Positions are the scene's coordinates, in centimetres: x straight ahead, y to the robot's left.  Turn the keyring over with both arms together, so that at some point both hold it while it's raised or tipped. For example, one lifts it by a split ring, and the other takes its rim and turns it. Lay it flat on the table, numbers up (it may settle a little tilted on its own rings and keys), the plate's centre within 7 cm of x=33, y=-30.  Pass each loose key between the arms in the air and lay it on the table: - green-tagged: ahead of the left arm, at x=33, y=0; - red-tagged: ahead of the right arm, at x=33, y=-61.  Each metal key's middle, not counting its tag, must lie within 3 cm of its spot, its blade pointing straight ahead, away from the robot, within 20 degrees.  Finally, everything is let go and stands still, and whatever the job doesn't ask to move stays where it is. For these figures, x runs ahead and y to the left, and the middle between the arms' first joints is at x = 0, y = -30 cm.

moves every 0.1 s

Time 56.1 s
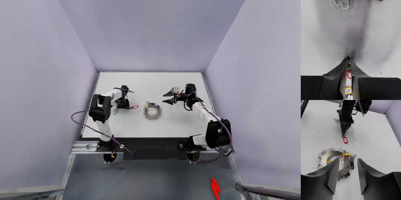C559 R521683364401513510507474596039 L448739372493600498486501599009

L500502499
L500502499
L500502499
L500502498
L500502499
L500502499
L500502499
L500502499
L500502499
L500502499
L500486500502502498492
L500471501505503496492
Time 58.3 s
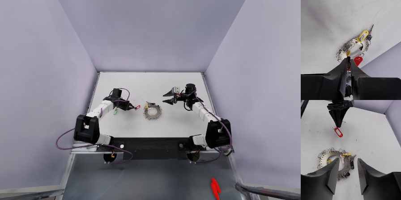C559 R521683364401513510507474596039 L463716364541583537540447575009

L545444503555542481492
L546443501556543482492
L545441499558542483492
L543439498560541483492
L541438495562540484492
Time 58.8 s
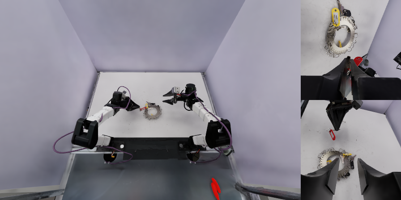C559 R521683364401513510507474596039 L476709362571555545551417520009

L540437492564539485492
L539437490565538485492
L537440488565537486492
R498500496497500500500 L535444485565535487492
R495501492494500501500 L533446482566533487492
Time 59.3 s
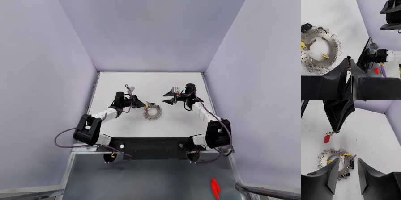C559 R521683364401513510507474596039 L488699361590524536539418459009

R491502486490500502500 L531445480567532487492
R489503481487500503500 L529447479568531486492
R485506473484499503505 L525449480564527487492
R483507471481499503505 L522449481561524486492
R484506473482500503505 L516449485551519487492
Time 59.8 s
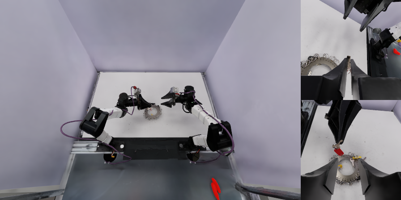C559 R517683358401511509507490599044 L501692356599499510509457410009

R486506476483500503500 L510452489543515488492
R490505481487501502500 L506459490534511490492
R492504485489501502500 L505464491530509492492
R495504490493500501500 L503469491524508493492
R496505492495500501500 L502471492519506494492
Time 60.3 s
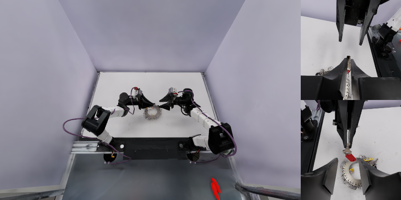C559 R514683353401509508508504600045 L504687354600493500498481402009

R498506494 L500474494516505494492
R498506494 L499475495514504495492
R498507494 L499475495513504495492
R498507494 L499475495512504495492
R498506494 L499477495511503495492
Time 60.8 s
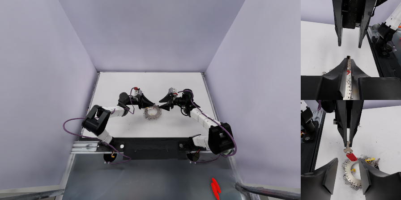C559 R514684352401509508508506599045 L504684354600491496495487401009

R499503496 L498481496509502496492
L498486496506501498492
L498490498503500499492
L499495500
hold
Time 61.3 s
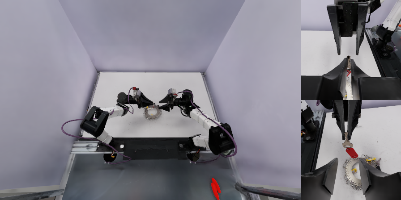C559 R513685352401509508508506599045 L504679352599488493493496400009

L500505502
L500505502
L500505502
L501505501
L501504501
L500504501
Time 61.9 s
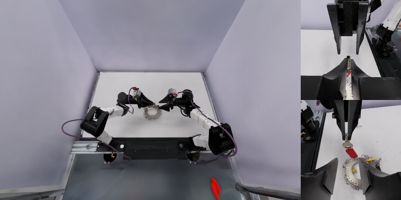C559 R513685352401509508508506599045 L504680352599489494493494400009

L500503502
L500502502
L500502501
R488500500502500500500
R477499500504500501500
R469501500504500501500
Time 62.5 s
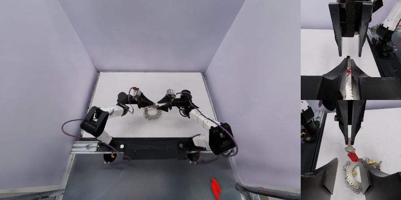C559 R509684350401509506506503600045 L504680352599489494493494400009

R469504504
R473507508499503500500
R475506509498504499500
R482503508498503500500
R489499506 L502500498
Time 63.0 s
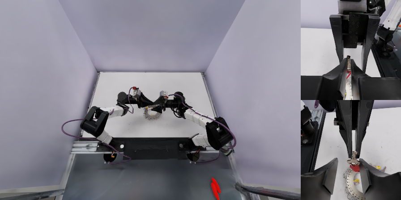C559 R500688350401511506507504600045 L503680353599489495494493400009

R495494507
R497492507
R497493507
R497493507
R497493506
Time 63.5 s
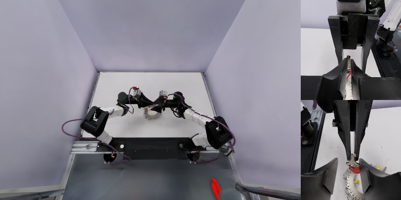C559 R500688351401510507508505600045 L504680353599489495494493400009

R498494505
R499496503
R500498501
hold
hold
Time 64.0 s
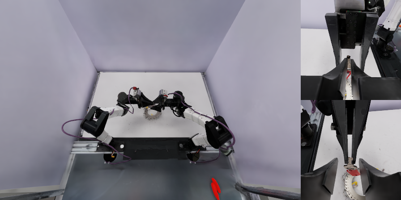C559 R499686352401509508508504600045 L504680353599489495494493400009

R500500500500500499460
R500500500500500499460
R500501500500500499467
R500501498500499500477
R500501497500499500477
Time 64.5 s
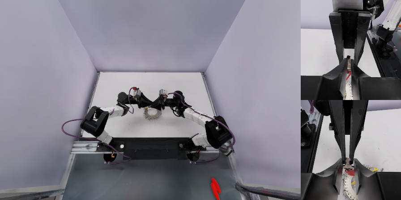C559 R499686352401509509509504600024 L504680353599489494493494400009

R500501497500499500477
R500501498
R500501498
R500501498
R500501498
R500501498
R500501498
R500501498
R500501498
R500501498
R500501498
R500501498
R500501498
R500501498
R500501498 L500500501500500500514
R500501498 L500500501500500500510
L500500501500500500509
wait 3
R515501498498501499490 L486502502
R530502498498503499490 L472504503499499500500
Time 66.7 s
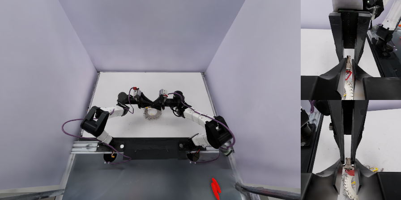C559 R499686352401509508509504600024 L504680352599489494493494400013

R551512502492515495490 L453504511491491499507
R567521506486526492490 L436505522482481499505
R570530514482537488490 L438500521475476497506
R571540520478544485490 L446491518472473495500
R573550524474548482490 L449491518470469494506
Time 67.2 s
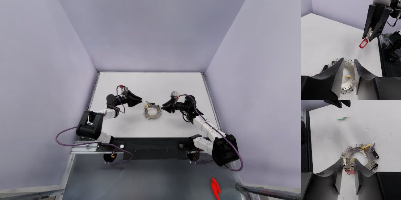C559 R521691352408519534537513592024 L481682363596488526522473406024

R577555524472551480490 L449499520466466493500
R581557523472552479490 L446512518462463493506
R584558520472553479490 L444521516460462492500
R587558518472553478490 L441529510460461491506
R589556515473553477490 L439534505461461490500
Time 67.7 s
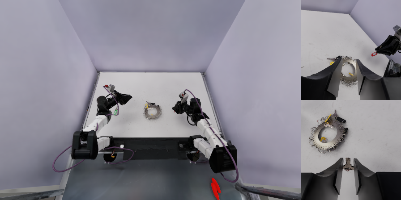C559 R544705358439546564578521559024 L462681370575497567555445436031

R588554515473550476490 L438540498462460489505
R587550516473548475490 L437543492463460489500
R578543520471541476490 L438546487464460489505
R569534524471535477490 L438547485466461489500
R551529527469525482490 L450543485471468490500
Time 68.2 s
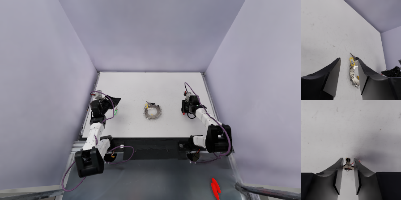C559 R568727365486583554599510510024 L435694369528526593567426501038

R538528525467518486490 L461536485476474491500
R528528517464512489490 L480523489485485492500
R522526511464509492490 L493509492493493494500
R519518505467507493490 L500500496498498495500
R518513500470506494490 L503495497501500496500
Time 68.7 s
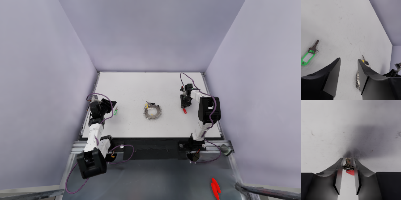C559 R572738376494598519600506501024 L426703366512542590561425527038

R518506493478505494490 L503493498502501497500
R518501488485505494490 L503492499503501497500
R518499486490505493490 L503493499503501497500
R518499489493505493490 L504495500502501498500
R518499492494505493490 L504497500
